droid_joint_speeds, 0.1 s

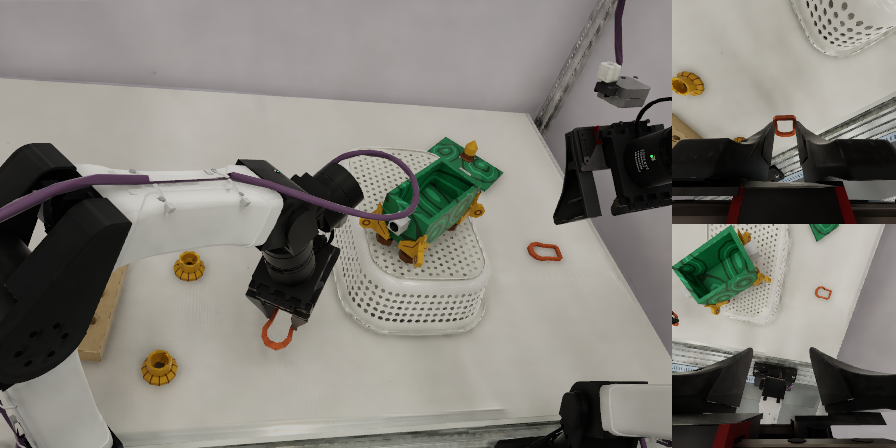R joints -5 61 80 -74 -9 -12, 219 -300 267, 56 11 -82, 18 -98 0, 90. L joints -52 87 60 -41 -6 -20, 196 62 83, 30 -24 -92, -52 -85 5, 34. Camera -249 190 731, 66 -24 -71, -15 -97 19

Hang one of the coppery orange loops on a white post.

[0.00, 0.00, 0.00, 0.00, 0.00, 0.00, 0.00, -0.24, -0.56, -0.67, 1.65, -0.28, 0.37, 1.00]
